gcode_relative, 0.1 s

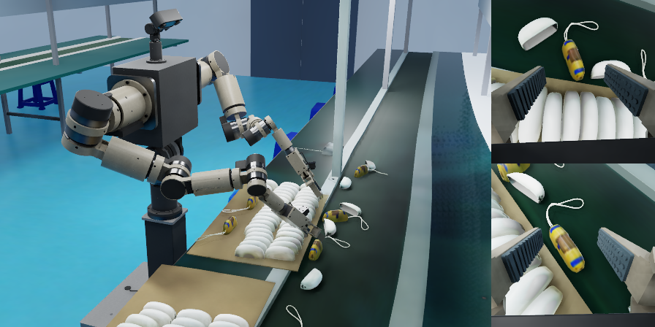R 625 -152 55, 43 58 -69, 83 -56 5, 61. L 573 126 83, 61 1 -79, 22 -96 16, 65. Camera 948 -1674 861, -32 88 -34, 94 34 0

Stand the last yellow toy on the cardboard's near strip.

T1 G91 G1 X0.6 Y0.0 Z-2.5 A0.0 B0.0 C0.0 S61.6
T2 G91 G1 X4.2 Y-0.4 Z-5.2 A0.0 B0.0 C0.0 S65.8
